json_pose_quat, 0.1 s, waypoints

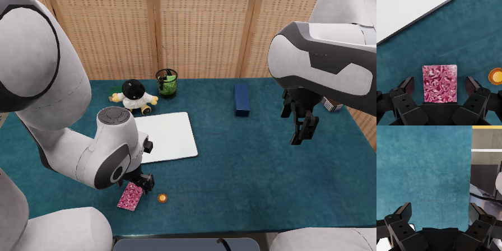R 324 -246 286, -3 -1 -100, -100 -3 3, 85. L 293 172 26, 1 1 -100, -29 -96 -1, 78. Camera -111 13 769, 67 -1 -74, 1 -100 2
{"right": {"position": [0.324, -0.246, 0.286], "rotation": [0.014, 0.717, -0.697, -0.009], "gripper": 0.085}, "left": {"position": [0.293, 0.172, 0.026], "rotation": [0.005, -0.989, 0.149, -0.006], "gripper": 0.078}}

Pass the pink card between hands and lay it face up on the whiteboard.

{"left": {"position": [0.295, 0.171, 0.013], "rotation": [0.002, -0.990, 0.140, 0.001]}}
